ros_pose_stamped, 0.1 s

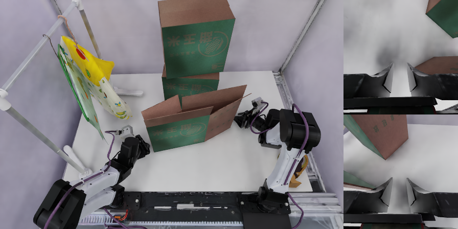R 420 -254 29, 76 62 -21, 57 -78 -23, 39. L 244 212 34, 81 -9 -58, 19 -89 40, 36. Camera -147 24 953, 53 5 -85, 3 -100 -5
right_pose: {position: {x: 0.4197, y: -0.2542, z: 0.0294}, orientation: {x: -0.759, y: -0.171, z: -0.562, w: 0.280}}
right_gripper: {position: 0.0394}
left_pose: {position: {x: 0.2440, y: 0.2123, z: 0.0344}, orientation: {x: 0.870, y: 0.181, z: 0.436, w: 0.142}}
left_gripper: {position: 0.0359}

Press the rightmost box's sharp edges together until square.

right_pose: {position: {x: 0.4245, y: -0.2544, z: 0.0270}, orientation: {x: -0.761, y: -0.163, z: -0.565, w: 0.275}}
right_gripper: {position: 0.0398}
left_gripper: {position: 0.0362}
